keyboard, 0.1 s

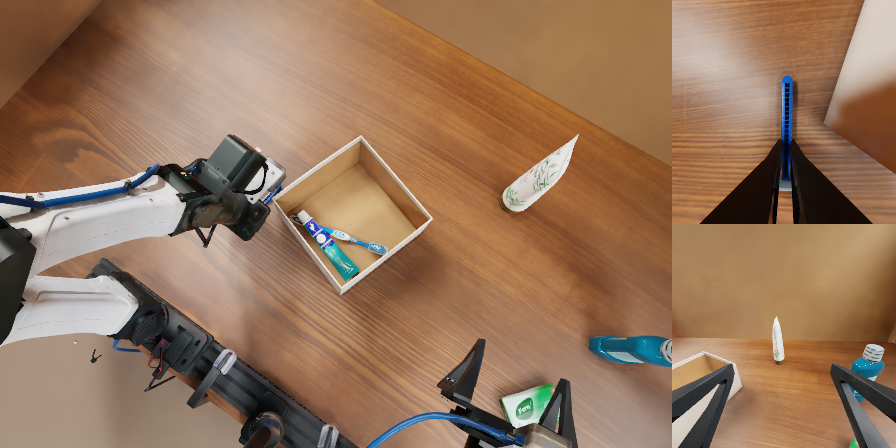R 217 537 -32, 44 -2 90, 90 4 -44, 100. L -151 743 224, 18 96 22, 80 -1 -60, 10. Camera 758, 0 96 26, 100 0 0

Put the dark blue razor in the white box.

L> a1 r2 w1 x10
